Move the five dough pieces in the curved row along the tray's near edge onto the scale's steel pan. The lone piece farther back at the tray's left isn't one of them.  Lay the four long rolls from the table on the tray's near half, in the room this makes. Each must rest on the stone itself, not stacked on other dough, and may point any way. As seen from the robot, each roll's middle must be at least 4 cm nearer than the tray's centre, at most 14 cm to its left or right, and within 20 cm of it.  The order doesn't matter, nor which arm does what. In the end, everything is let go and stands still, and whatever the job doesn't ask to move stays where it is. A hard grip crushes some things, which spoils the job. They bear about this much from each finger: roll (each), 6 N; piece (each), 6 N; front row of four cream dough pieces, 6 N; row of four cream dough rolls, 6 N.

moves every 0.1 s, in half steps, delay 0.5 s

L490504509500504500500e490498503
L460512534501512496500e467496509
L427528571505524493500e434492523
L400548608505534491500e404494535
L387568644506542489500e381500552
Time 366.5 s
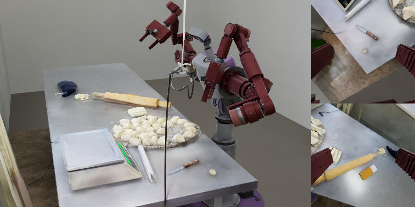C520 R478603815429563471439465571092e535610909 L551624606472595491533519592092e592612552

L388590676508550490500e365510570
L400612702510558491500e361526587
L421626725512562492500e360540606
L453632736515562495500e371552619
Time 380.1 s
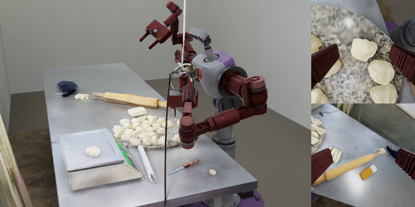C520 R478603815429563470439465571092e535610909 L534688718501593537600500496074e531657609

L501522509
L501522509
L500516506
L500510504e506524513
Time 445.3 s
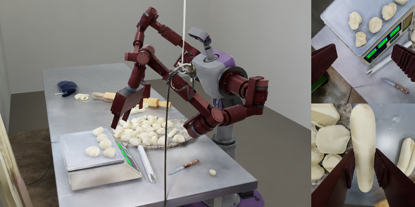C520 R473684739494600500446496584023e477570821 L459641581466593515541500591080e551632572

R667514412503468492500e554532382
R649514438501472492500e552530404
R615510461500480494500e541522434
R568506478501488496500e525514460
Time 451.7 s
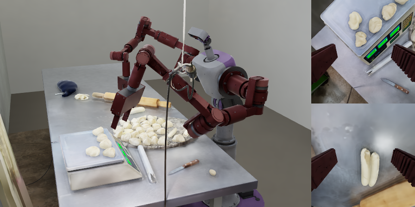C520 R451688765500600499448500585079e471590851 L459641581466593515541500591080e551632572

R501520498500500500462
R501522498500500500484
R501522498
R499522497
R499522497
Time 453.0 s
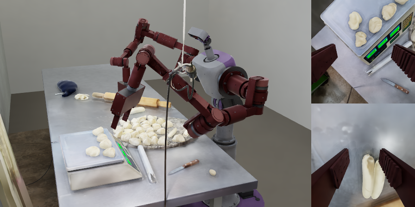C520 R451697764500600499448501585042e469594850 L459641581466593515541500591080e551632572

R506506502
R512502502
R518500498500496500500
R519500494500494500500
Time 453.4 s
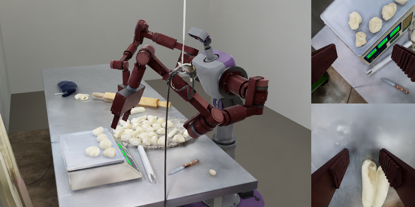C520 R451702764500600499448501585042e467595849 L459641581466593515541500591080e551632572

R522500499500494500500
R522500504500492500500
R521500508500494500500
R519500511500496500500
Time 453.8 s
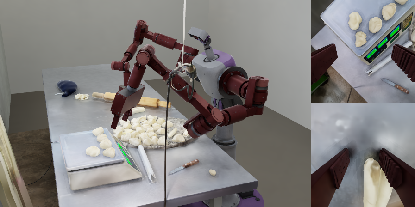C520 R453703764500600499447501585042e467596849 L459641581466593515541500591080e551632572

R519500513500496500500
R519500513
R521500512500496500500
R521500512
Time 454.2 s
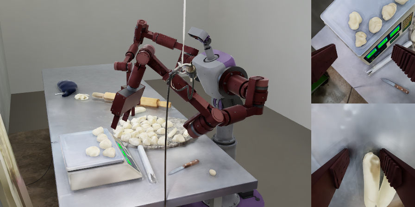C520 R458703764500600499443501582042e468595849 L459641581466593515541500591080e551632572

R519500513500498500500
R519500513500496500500
R519500511
R519500511500498500500
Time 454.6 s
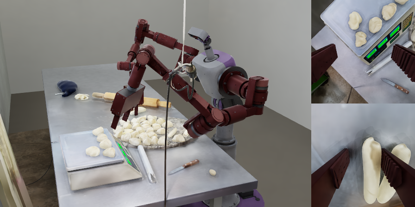C520 R462703766500600499441501580042e469594852 L459641581466593515541500591080e551632572

R515500510
R512500509502498501500
R507500505502498501478e503490497
R502500501500500500478
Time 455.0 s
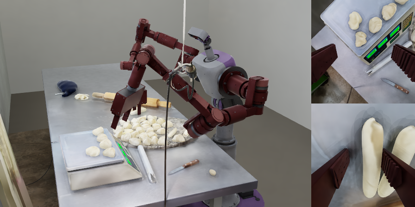C520 R467703769500600499438501579042e470594854 L459641581466593515541500591080e551632572

R500498500500500500492
hold
hold
hold
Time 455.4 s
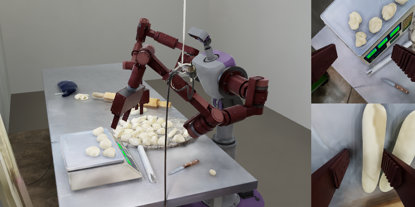C520 R470703771500600499437500578035e471593856 L459641581466593515541500591080e551632572

R500494500
R500488500
R500482500
R500476500
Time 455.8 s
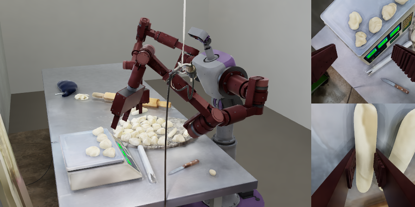C520 R470703771500600499437500578022e472592856 L459641581466593515541500591080e551632572

R500474500
R498474499
R498474499
R500474500e512480502
R501474498e514478503
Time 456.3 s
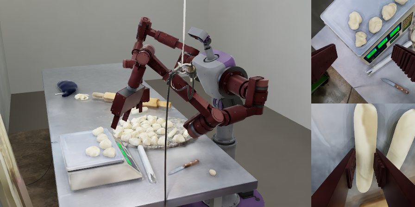C520 R470700771500600500437500578022e472591856 L459641581466593515541500591080e551632572

R501474498
R500484500
R498496499
hold
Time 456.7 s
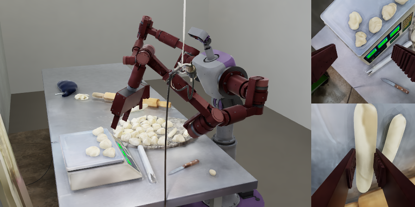C520 R470695771500600500437500578022e474589857 L459641581466593515541500591080e551632572

hold
hold
R501496492e500498496
R507490469499494502500e493488472
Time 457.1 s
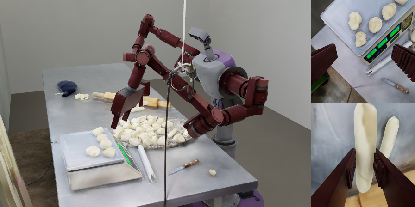C520 R470691771500600500437500578022e476586857 L459641581466593515541500591080e551632572

R517484436499488504500e488474440
R530480407498484506500e485464407
R549478384498480506500e488458383
R571480371499478504500e496456362
R595486365499474502500e508458345
R617494368499472502500e522462337
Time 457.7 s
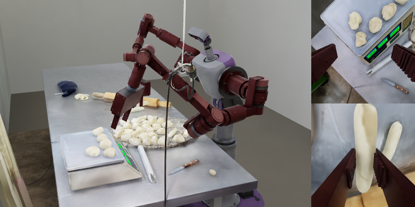C520 R471689767499600500435500576022e475584852 L459641581466593515541500591080e551632572

R636504380500474500500e536472339
R649514397503474499500e548480343
R650522417503476497500e555490356
R641526437504478495500e559496375
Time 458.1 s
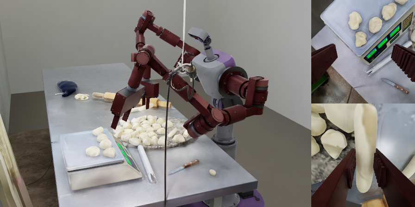C520 R484685741496600497424499565022e473576826 L459641581466593515541500591080e551632572

R620526457503482497500e554502401
R592522476503488497500e544504427
R557516489503492497500e527504457
R521506495e511502483
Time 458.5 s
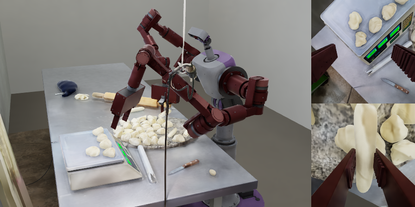C520 R513686717497600497413499550022e481571794 L459641581466593515541500591080e551632572

R504502500
hold
hold
hold
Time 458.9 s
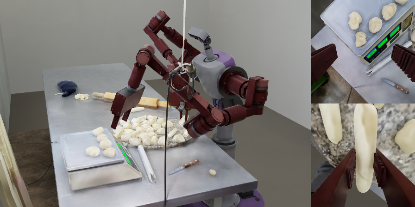C520 R537691708501600499408501539022e490570775 L459641581466593515541500591080e551632572

R502508501
R502516501
R501520503
R502520501
R500520500e483528489
R500520500e478532490
